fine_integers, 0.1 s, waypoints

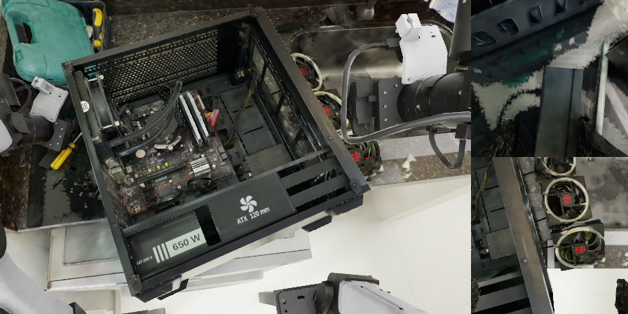R 271 -273 317, 48 -1 -88, -1 -100 0, 94. L 453 295 15, 47 -19 -86, -45 -89 -5, 46. Camera 54 -1 725, 37 -11 -92, -14 -99 7
27076,-27304,31686,30394,-135,7729,9400,45290,29460,1523,28722,-7033,8014,4608

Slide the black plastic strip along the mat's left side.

27072,-27300,31690,30395,-135,7731,9400,45905,31661,2035,30657,-4772,9244,4629
